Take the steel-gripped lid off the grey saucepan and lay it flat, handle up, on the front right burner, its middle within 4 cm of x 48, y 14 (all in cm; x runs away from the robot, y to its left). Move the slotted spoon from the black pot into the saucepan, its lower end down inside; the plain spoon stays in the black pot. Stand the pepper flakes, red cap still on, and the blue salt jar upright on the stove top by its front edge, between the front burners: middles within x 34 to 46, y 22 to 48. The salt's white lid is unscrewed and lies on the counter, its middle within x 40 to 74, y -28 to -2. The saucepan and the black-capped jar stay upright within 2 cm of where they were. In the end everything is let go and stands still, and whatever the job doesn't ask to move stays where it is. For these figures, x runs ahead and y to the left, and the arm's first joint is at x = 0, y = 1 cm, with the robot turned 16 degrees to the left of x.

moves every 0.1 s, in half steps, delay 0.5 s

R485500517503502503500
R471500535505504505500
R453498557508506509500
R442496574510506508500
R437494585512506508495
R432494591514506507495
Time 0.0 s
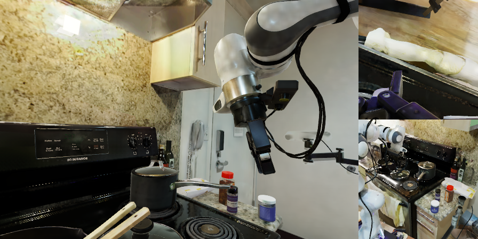C498 R547527348522594473468481407087e643443325

R432494591514506507495
R430494591514506509500
R432494591514506509500
R432492592514506509500
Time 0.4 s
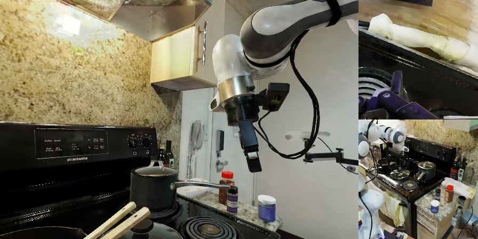C498 R541527355516596475466482408085e639443326

R434492592514506507500
R432492592514506507500
R432494591514506507495
R430494591514506507495
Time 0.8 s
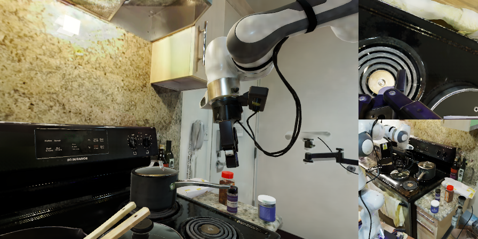C498 R531527365509598480463485408080e633443329

R432494591514506507495
R432494592514506509500
R432494592514506509500
R432494592514508507500
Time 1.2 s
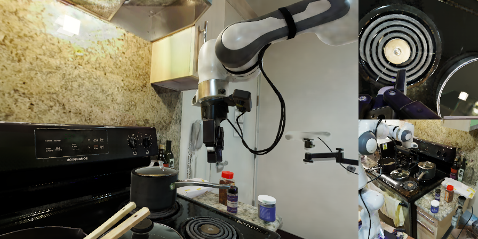C498 R522527376503599486460488409079e626444333

R432494592514508507500
R430494593514508507500
R430496593516508507494
R430496591516508507494
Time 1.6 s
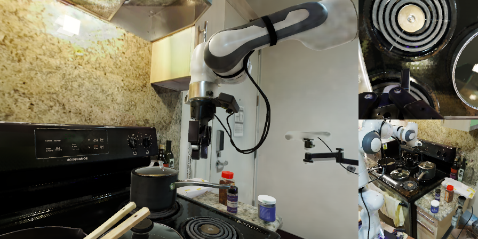C498 R513527387497600491458491410074e620445336

R430494591516508507495
R433494588514508507500
R448494571511508506500
R455496565511508504500
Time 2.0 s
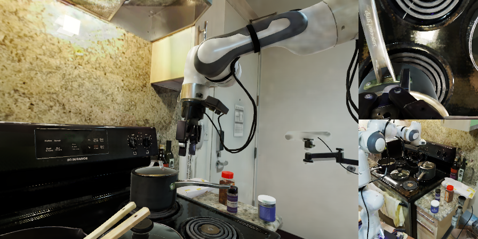C498 R504526398492600497455494411072e613447340

R459494558509506504500
R463494555509506504500
R466494550509506502500
R476496540506506501500
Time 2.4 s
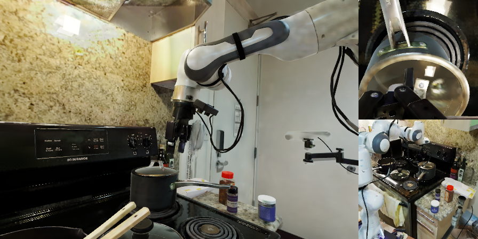C498 R495526409487599503453496412067e606450344

R477496538506504501500
R481496535506504501500
R481496535506504501500
R483496534506504501500
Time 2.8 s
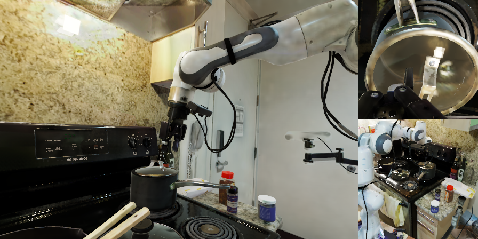C498 R491526414485599505452497413067e603452346

R483496534506504501500
R483496534506504501500
R486496530506504501500
R491496524506504499500
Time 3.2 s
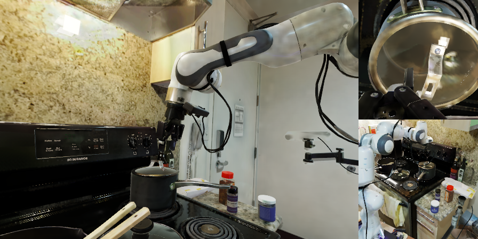C498 R488526417483598507451498413067e600453347

R494498520504504499500
R496496517
R498496517
R498496517
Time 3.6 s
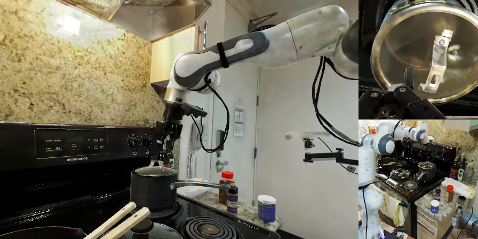C498 R486526419482598508450498413067e599454348

R497498515
R498500511
R499502504
hold
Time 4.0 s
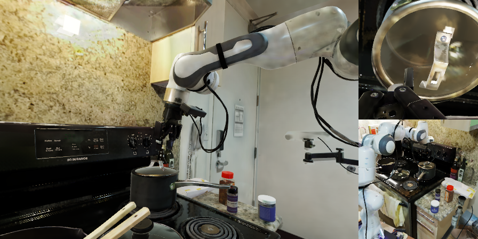C498 R485525420482598509449498414067e598455349

hold
R502498498
R503498497
R503498497
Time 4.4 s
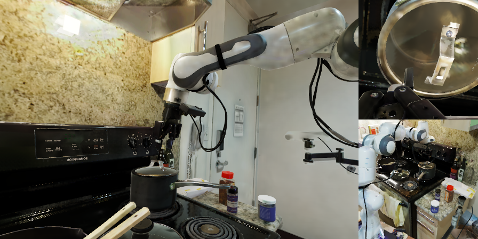C498 R485525422482598510448500414067e598455349

R503500495
R503500495
R503500495
R503500497
R502498498
R502498498
hold
R494510501500506500492
R488520503500514500492
R479540507500524500488
R470558511502532500493
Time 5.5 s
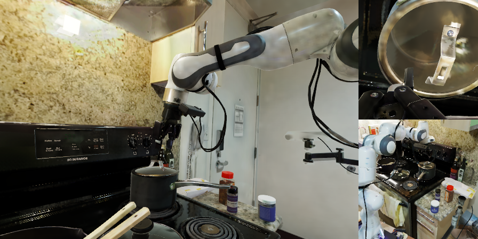C498 R485525422483598510448500414067e597456349

R466566512502530500492
R465564516502524502500
R469556517504516501500
R476544520505510503500
R481528516505504503460
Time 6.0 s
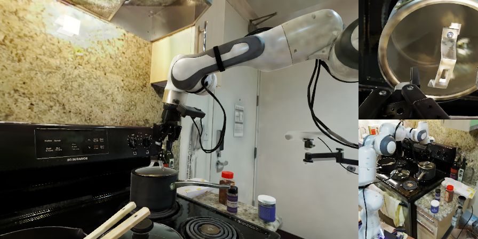C498 R485529422485598511440500420052e596457350

R485514514505502503460
R488506511505502503460
R490502508503502503464
R490502508503500503474
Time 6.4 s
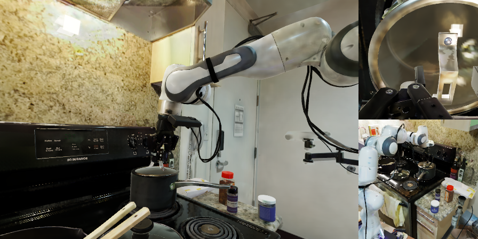C498 R482538422487598512433500426049e592459351

R490502508503500503482
R490502508503500503482
R491502506502500502482
R493502506
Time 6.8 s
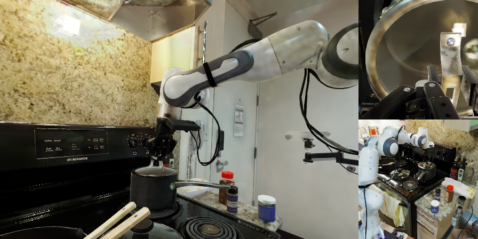C498 R481539423487598512432500426022e591460351

R495502503
R497502503
hold
R498476500
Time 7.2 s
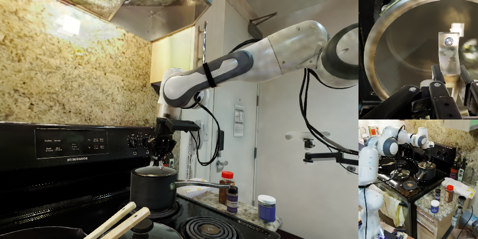C498 R481539424486598513432501427018e591460351

R498452500
R500432498
R503418495
R507432492
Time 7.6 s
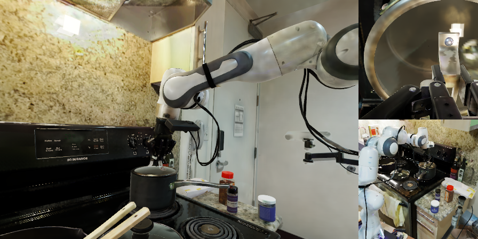C498 R480539424486598514432501427018e591460351

R509452492
R512470491
R514480491
R514484491
